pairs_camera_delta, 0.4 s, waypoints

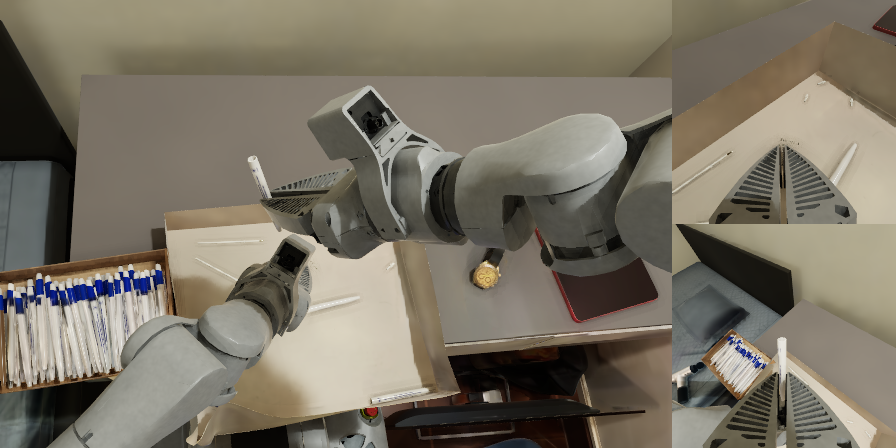R -64 -23 606, -64 -1 77, 61 -62 50, 8. L -60 70 895, 17 -18 97, 86 51 -5, 3. Camera 881, 15 -36 -92

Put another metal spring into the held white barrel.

R: position x=+0 y=+0 z=+0 grip=-4 | L: position x=+2 y=-5 z=-21 rotation rx=+0.5 ry=-0.2 rz=+1.3 grip=-2
